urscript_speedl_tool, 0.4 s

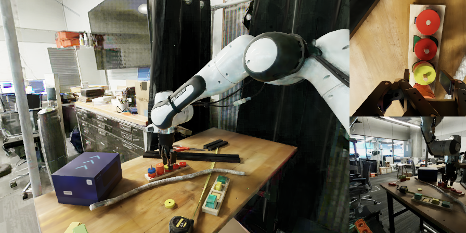R -52 433 780, 0 100 0, 50 0 -87, 49. Camera 471, -1 25 97, 100 5 0

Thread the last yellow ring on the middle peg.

speedl(in_tool([-0.001, 0.012, -0.045, 0.00, 0.00, 0.00]), a=5)
rq_move(95)
